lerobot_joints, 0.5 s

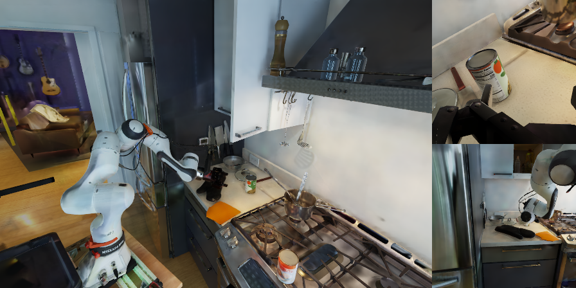R joints 51 52 -53 -109 -93 153 -3, 720 -81 145, 66 -70 -29, -75 -56 -35, 88. Camera -207 -775 867, 70 60 -38, 65 -76 0
{"j1.pos": 51.2, "j2.pos": 51.6, "j3.pos": -52.9, "j4.pos": -109.3, "j5.pos": -92.5, "j6.pos": 153.0, "j7.pos": -3.4, "grip.pos": 100}

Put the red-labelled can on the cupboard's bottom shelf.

{"j1.pos": 30.0, "j2.pos": 63.6, "j3.pos": -40.7, "j4.pos": -79.9, "j5.pos": -74.3, "j6.pos": 152.9, "j7.pos": -46.9, "grip.pos": 100}
